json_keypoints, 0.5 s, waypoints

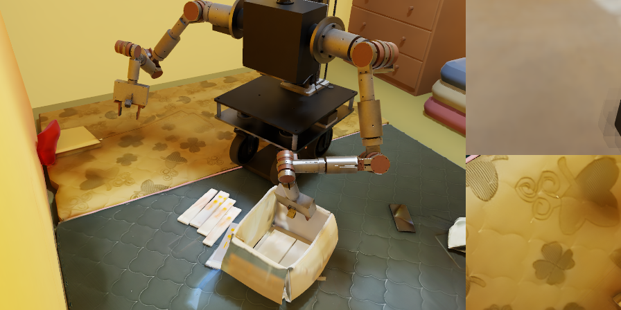R 460 -451 359, 29 -1 -96, 61 -77 20, 72. L 300 375 166, -46 -3 -89, 5 -100 1, 72. Camera 1320 938 1210, -62 -55 -56, -66 75 0
{"right": {"points": [424.4, -450.3, 474.0, 431.6, -416.2, 350.3, 487.9, -486.7, 368.4]}, "left": {"points": [355.3, 379.2, 272.1, 302.0, 329.5, 166.3, 297.6, 421.1, 165.2]}}

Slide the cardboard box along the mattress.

{"right": {"points": [424.3, -450.3, 474.0, 431.9, -416.5, 350.3, 487.7, -486.5, 368.4]}, "left": {"points": [322.3, 380.3, 271.6, 268.4, 332.1, 165.3, 265.4, 424.1, 165.0]}}
